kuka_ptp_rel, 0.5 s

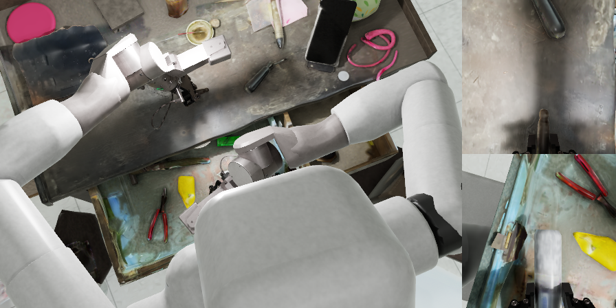R joints 50 32 -100 -116 17 56 29, 166 29 4, -10 33 -94, 96 29 0, 28. L joints -85 20 113 -80 -55 37 -32, 434 -14 60, 0 -34 -94, -100 -1 0, 14. Camera 65 40 1050, 20 -8 -98, -37 -93 0

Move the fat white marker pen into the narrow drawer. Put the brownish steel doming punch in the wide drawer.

R: PTP_REL {A1 0.05, A2 2.44, A3 0.11, A4 -1.17, A5 0.04, A6 -0.69, A7 -0.16}
R: GRIP(10.8)
L: PTP_REL {A1 0.19, A2 1.48, A3 -0.12, A4 -1.99, A5 -0.63, A6 0.84, A7 1.59}
L: GRIP(0.0)
